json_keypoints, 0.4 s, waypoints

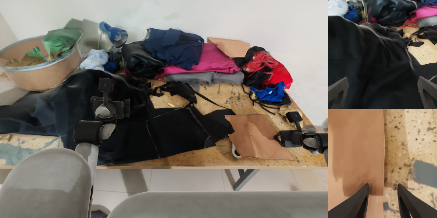R 481 -469 15, 61 3 -79, 6 -100 1, 37. L 536 249 191, 92 -2 -40, -5 -100 -6, 89. Base. Camera 67 59 633, 69 0 -72, 0 -100 0
{"right": {"points": [407.7, -472.6, 109.9, 478.9, -440.6, 14.5, 482.4, -497.0, 14.9]}, "left": {"points": [425.7, 252.1, 239.0, 532.7, 194.7, 187.8, 538.6, 303.5, 194.6]}, "base": [0.0, 0.0, 0.000]}

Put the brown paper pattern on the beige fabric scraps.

{"right": {"points": [409.1, -473.0, 110.8, 480.9, -458.9, 15.2, 482.1, -478.9, 15.2]}, "left": {"points": [425.9, 251.2, 238.3, 533.4, 194.2, 187.8, 538.9, 303.0, 194.3]}}
